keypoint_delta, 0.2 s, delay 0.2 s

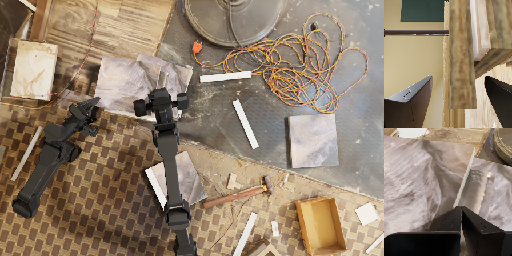R -118 1303 201, -21 64 74, 98 12 17, 0. L -331 1310 172, 74 -1 68, 1 100 1, 54. Camera 1537, 0 100 6, 100 0 0

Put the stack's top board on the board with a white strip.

R524495495498499498497500498 L502499497500456500501546500
